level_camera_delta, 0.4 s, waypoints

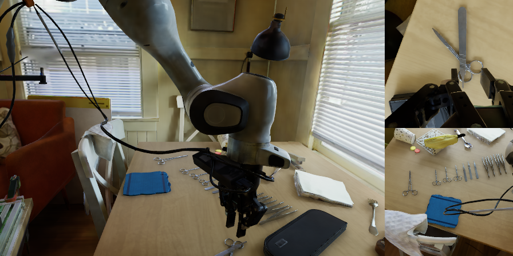R 113 369 474, -6 100 -5, -50 1 86, 30. Camera 432, 1 27 96, 100 -3 0

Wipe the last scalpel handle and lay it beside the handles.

R446502462506498494501
